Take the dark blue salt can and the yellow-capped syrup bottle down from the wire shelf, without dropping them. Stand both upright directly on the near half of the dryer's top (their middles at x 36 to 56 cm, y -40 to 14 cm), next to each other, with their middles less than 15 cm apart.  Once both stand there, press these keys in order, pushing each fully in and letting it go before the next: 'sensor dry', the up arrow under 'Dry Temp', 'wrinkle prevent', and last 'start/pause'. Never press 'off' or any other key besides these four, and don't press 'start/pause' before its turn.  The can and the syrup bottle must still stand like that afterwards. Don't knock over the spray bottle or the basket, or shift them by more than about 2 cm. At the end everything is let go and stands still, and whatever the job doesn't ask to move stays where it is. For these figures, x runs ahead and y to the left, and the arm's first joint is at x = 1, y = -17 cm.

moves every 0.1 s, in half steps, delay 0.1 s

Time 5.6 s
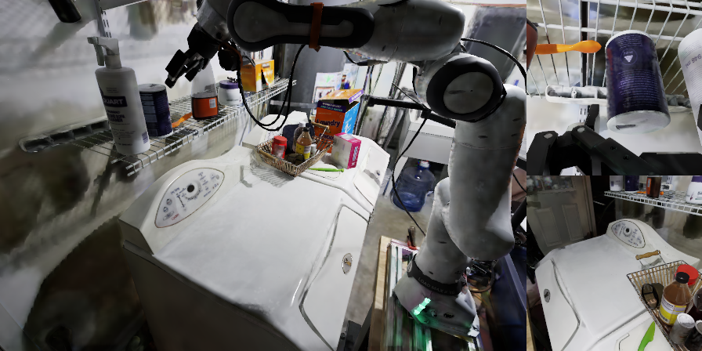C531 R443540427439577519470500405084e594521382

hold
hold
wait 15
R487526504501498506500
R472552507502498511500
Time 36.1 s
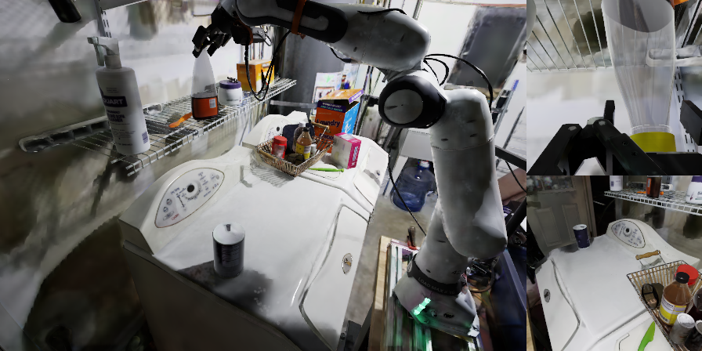C531 R452526473441572535450500414054e584531395

R498498500500500502460
R498500502500500502460
R498500502500500500460
R496500501500500500460
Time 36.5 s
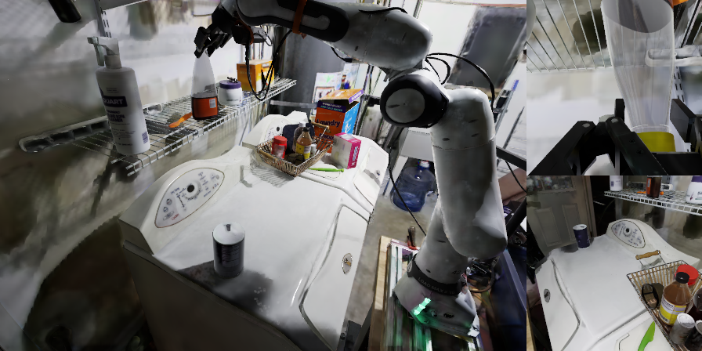C531 R452526473440572535450500414043e584531395

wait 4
R502484498
R507468495
R507468495
R507468497
R504472501
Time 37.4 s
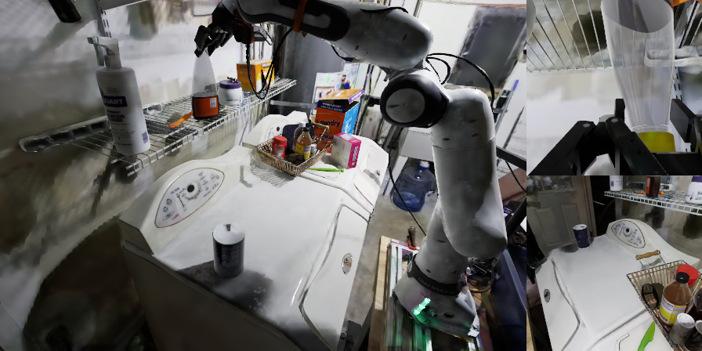C531 R453525472440573534450499413043e584531395

R502478502
R502480502
R500482502
R500482502
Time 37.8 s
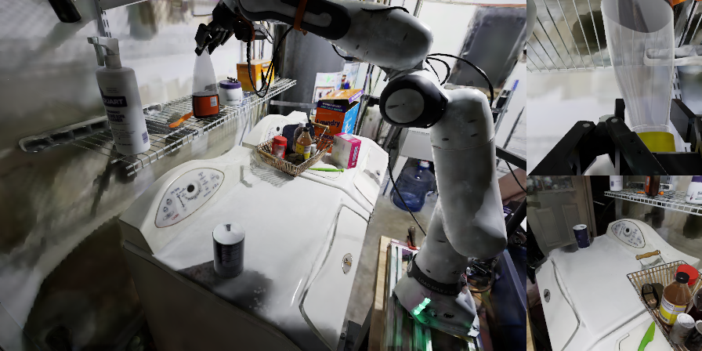C531 R453524472441573534450499413043e584531395

R500484502
R500488502
R500492500
hold
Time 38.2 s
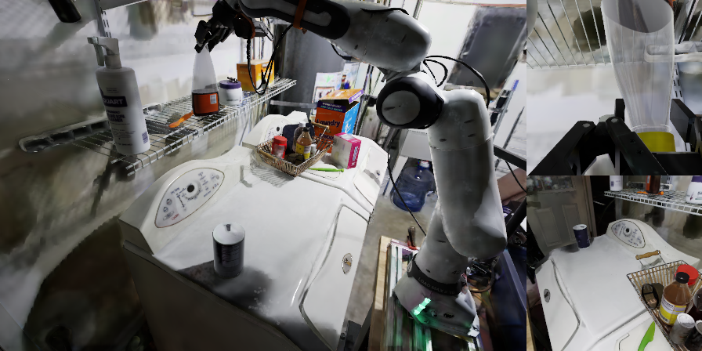C531 R453522472440572534450500414043e583532396

hold
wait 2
R527498485
R555494470
R579490456
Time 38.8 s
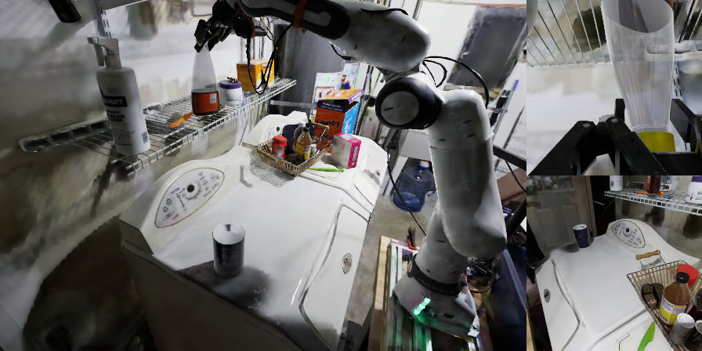C531 R453522472440572534450500414043e584531395

R578492454
R590496444
R597502441
R605506438
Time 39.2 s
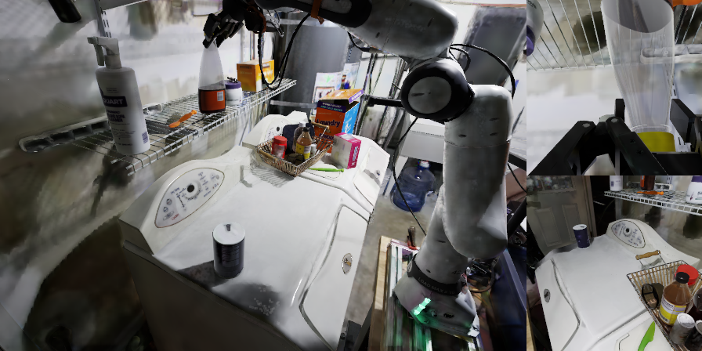C531 R461518468440572533450498413043e593524390

R591510448
R594514442
R593518438504500501490
R596520433
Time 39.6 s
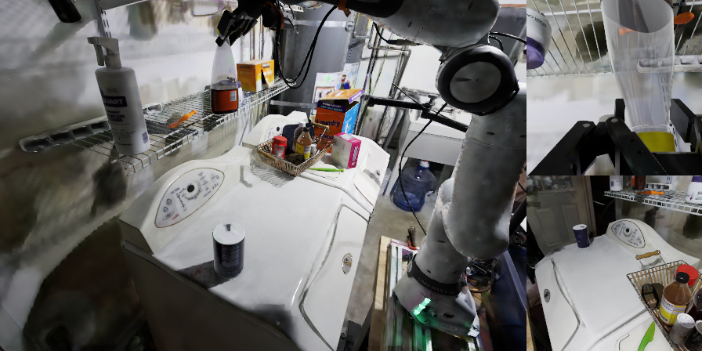C531 R472516461440573533451499413043e606517384

R582520440
R582526432504500501490
R579532425504498503490
R581536417
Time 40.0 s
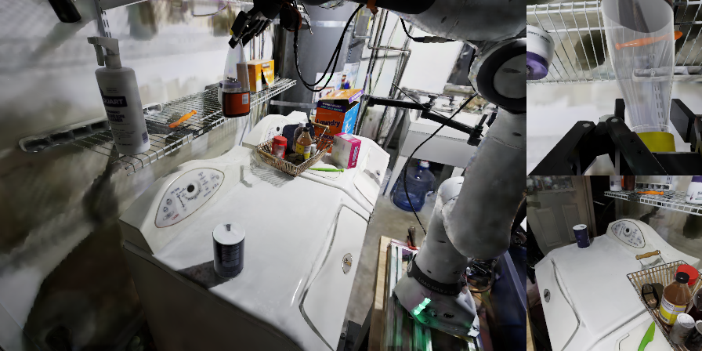C531 R482517454440573532452499412043e618514378

R568534429504498503490
R565540427504496503490
R561544422504496503490
R561552416504494503490
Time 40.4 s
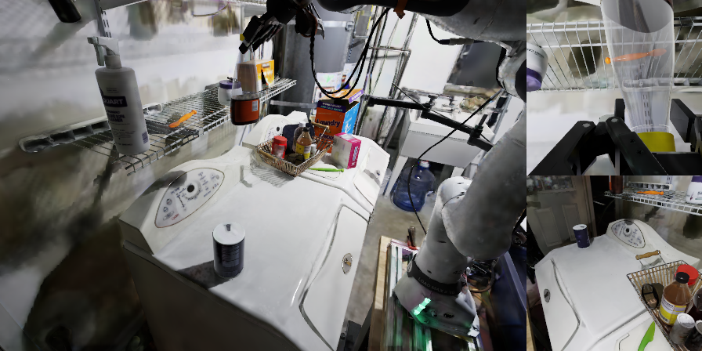C531 R489519444439573530455498411043e629512372

R552546428506496503490
R549550426506494503490
R547554421506492503490
R544558415506490503490
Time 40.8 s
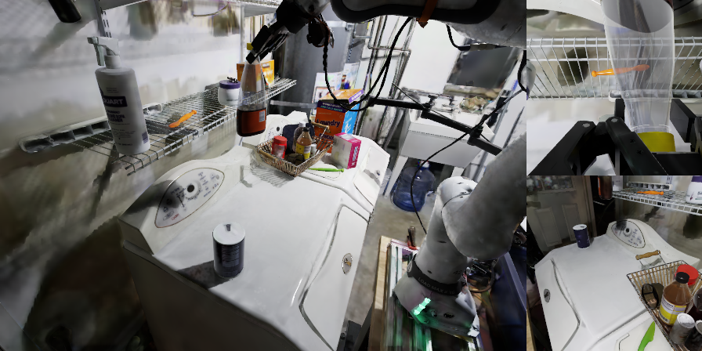C531 R494524433438574527459499409043e638513368

R540552428505492505490
R540552426505492505490
R543554425503490505490
R544558415503488505490
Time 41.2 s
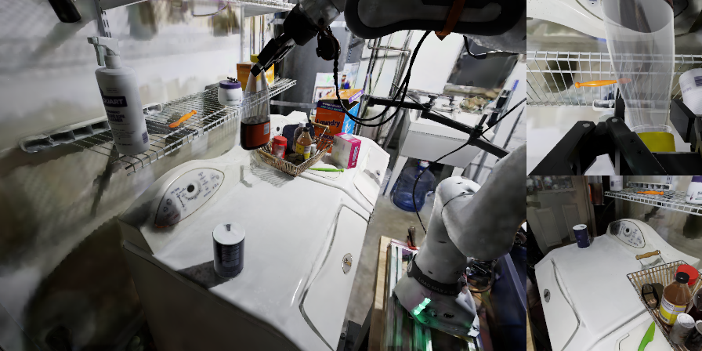C531 R497530423437574524464499407043e646514365

R538550428503490505490
R539552424503490507490
R539554422503488507490
R542558414501486506490
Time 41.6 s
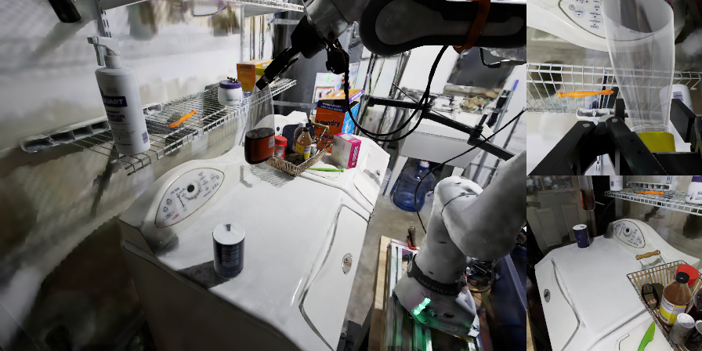C531 R501535413436574521469500405043e652516363

R538550428501488506490
R540550426501486506490
R539552422501486506490
R541558414501482506490
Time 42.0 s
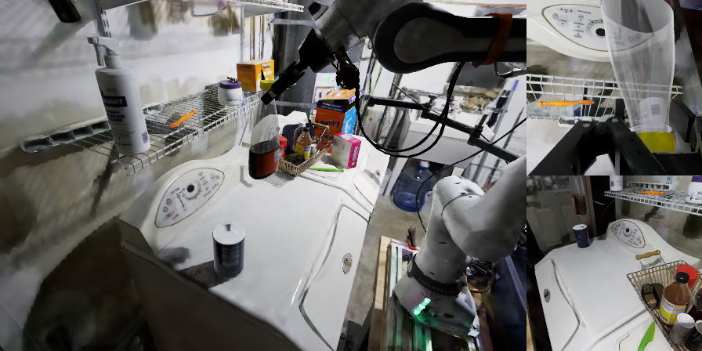C531 R504541402435574517475500403042e659518362

R536550427501484506490
R538552428501484506490
R540552426501482506490
R542558418501480506490
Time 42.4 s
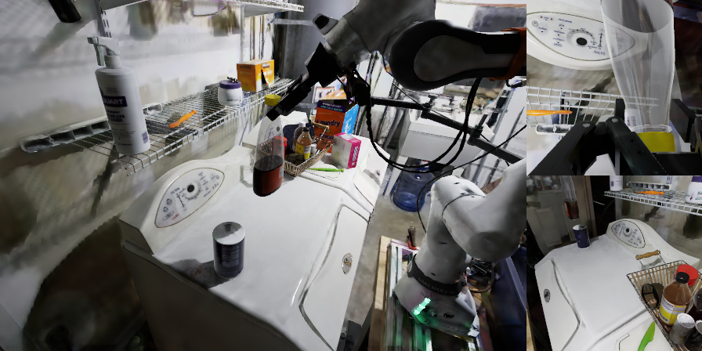C531 R507546391434574512482500402042e665521362

R538550430501484506490
R536554429500482508490
R536558429502482509490
R535566423500480508490
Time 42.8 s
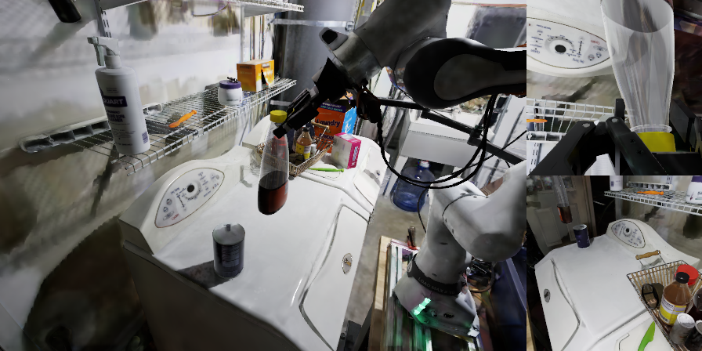C531 R510552381433574506490499400042e670523363

R532558437501484506490
R527564442501484506490
R520572445501484506490
R517582440501482506490
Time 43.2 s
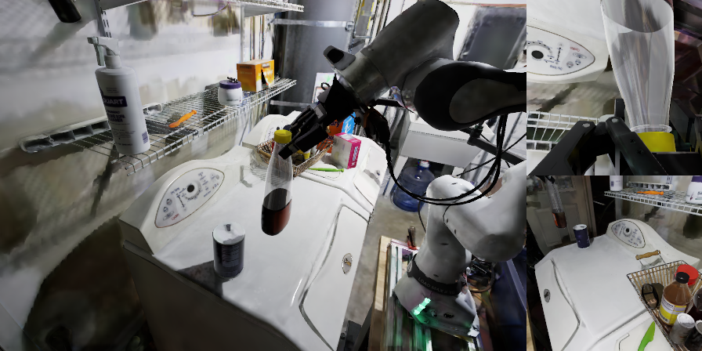C531 R512560371433574501498499400042e673525365

R515572450501486506490
R508578457501488506490
R501582462501490506490
R495594462501488506490
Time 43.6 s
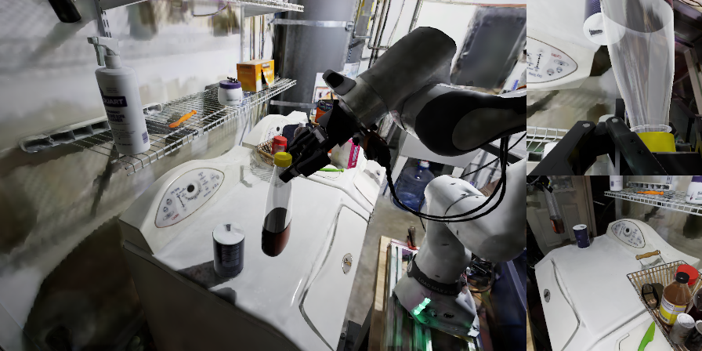C531 R512569363433574496505499400042e673525367

R496582469501490506490
R493588474501492506490
R490590480501494506490
R487596481501494504490
